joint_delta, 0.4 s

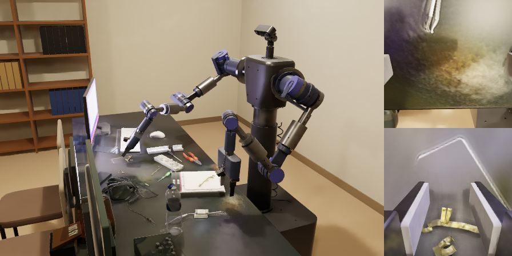R joints 153 -86 -114 -42 -2 77 50, 769 -213 47, 55 -21 -81, -36 -93 0, 32. L joints 58 82 -92 -109 -12 139 -18, 421 474 115, 2 0 -100, -1 -100 0, 90. Camera 1028 1676 890, -32 -88 -34, -94 34 0

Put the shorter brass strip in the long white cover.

R510480495560480474545499 L500500500500500500500499
